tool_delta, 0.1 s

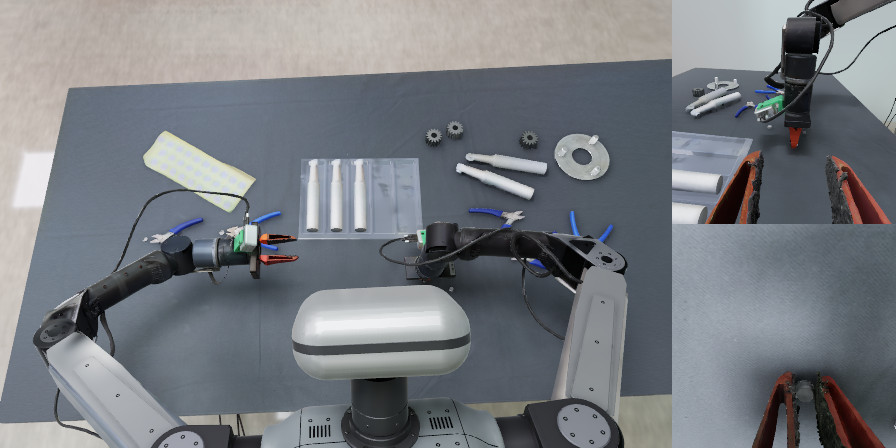R 187 1152 353, 0 100 1, 100 0 4, 9. L -109 985 366, 100 0 4, 4 0 -100, 31. Camera 1165, -2 92 39, 100 2 0

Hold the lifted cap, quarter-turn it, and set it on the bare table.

R500493472507500500491 L499500508500500500490
